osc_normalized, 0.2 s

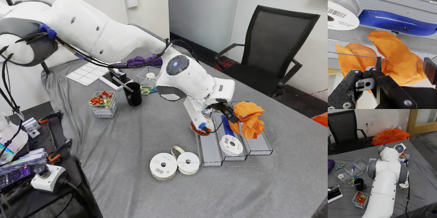R 765 -446 117, 62 -23 -75, 37 93 2, 64. Camera 275 -732 627, 39 63 -67, 82 -57 -6

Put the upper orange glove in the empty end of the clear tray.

[0.000, 0.000, 0.000, 0.000, 0.000, 0.000, -0.48]
